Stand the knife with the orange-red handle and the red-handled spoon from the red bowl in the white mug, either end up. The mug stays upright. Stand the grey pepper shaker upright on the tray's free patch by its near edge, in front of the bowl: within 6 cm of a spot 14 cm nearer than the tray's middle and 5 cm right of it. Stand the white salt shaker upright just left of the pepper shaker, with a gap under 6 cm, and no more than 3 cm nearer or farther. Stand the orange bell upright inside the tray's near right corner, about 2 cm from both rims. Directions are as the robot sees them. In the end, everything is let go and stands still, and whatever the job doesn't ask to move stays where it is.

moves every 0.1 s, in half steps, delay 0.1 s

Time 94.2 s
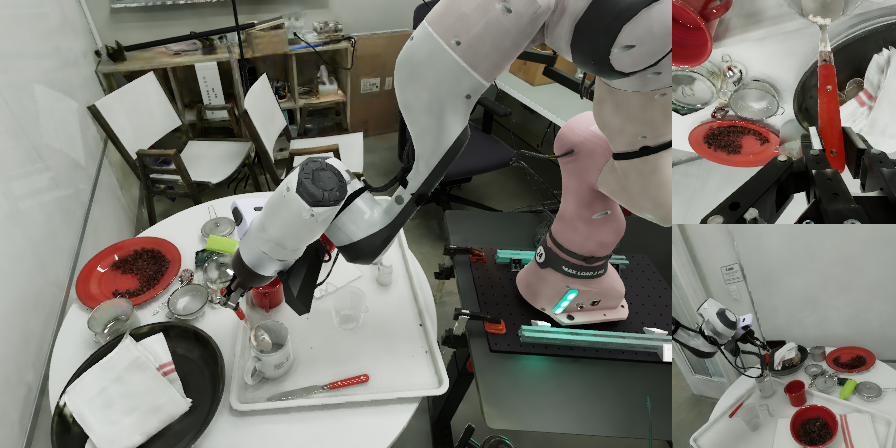C541 R447645358446583513479502402017e569526370

R512536492
R514534493
R511528494
R511526494
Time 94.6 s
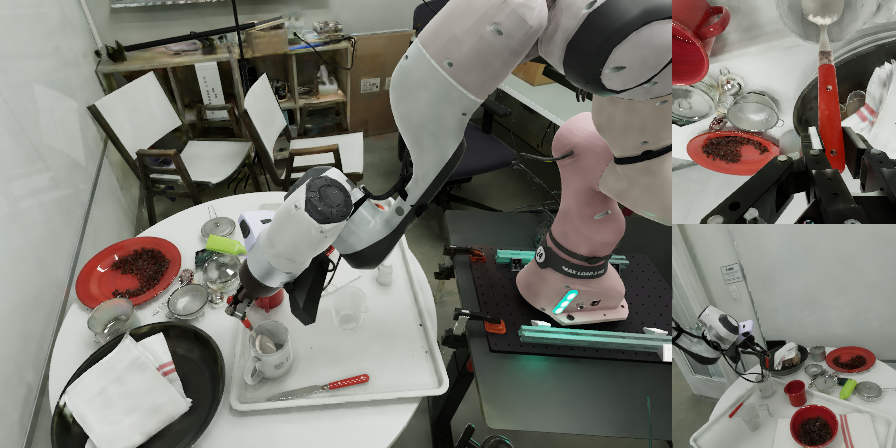C541 R449650358446583513479501402017e567529367

R510522495
R508520497
R507516495
R507516495
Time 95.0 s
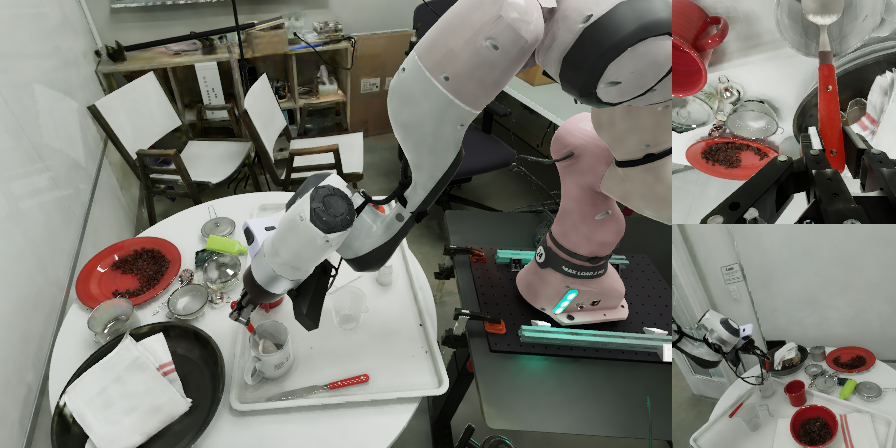C541 R450654358446583513479501402017e566530365

R508518494
R507514495
R507510495
R504506495
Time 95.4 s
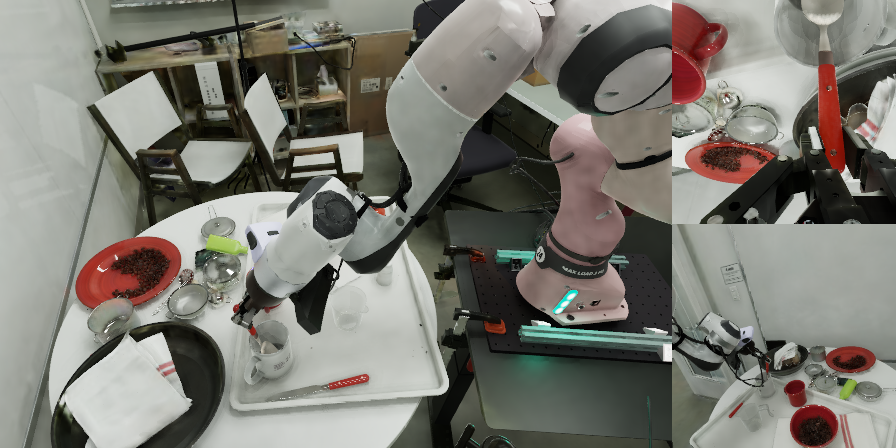C541 R451656357446583513479501402017e566531363

R503502497
hold
hold
R503500497
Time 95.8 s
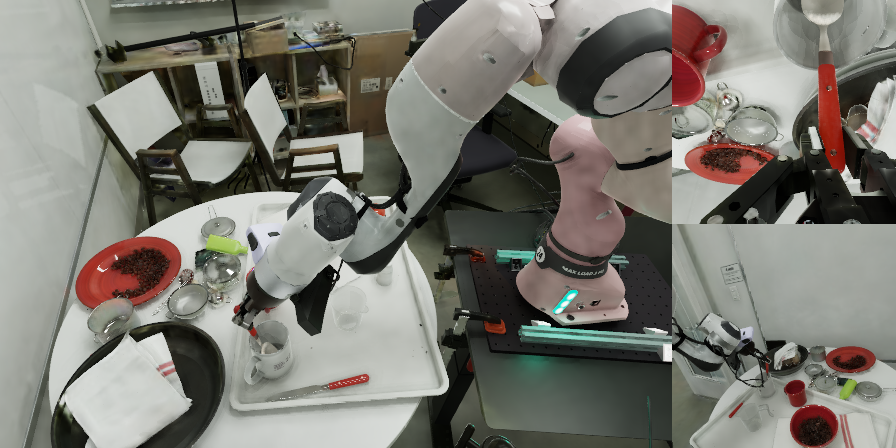C541 R451656357445583512479501402017e565532363

R503502497
hold
hold
hold
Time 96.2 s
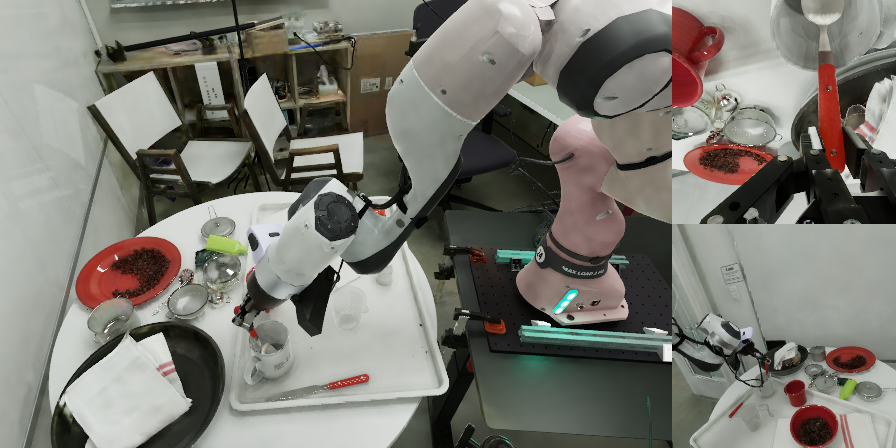C541 R451656357445583512479500402017e565532363

hold
hold
R502498501500500500523
R500498500500500500523
R500500500500500500523
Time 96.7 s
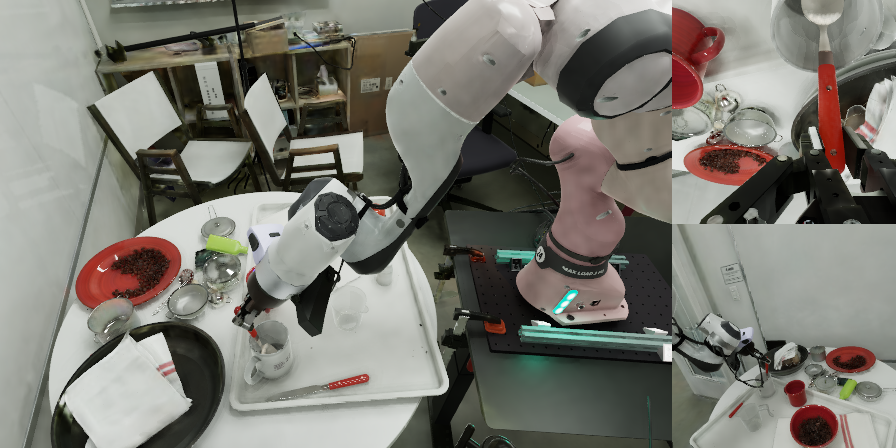C541 R451657357445583512479500402021e565532363

R500500500500500500515
R500500500500500500507
hold
hold
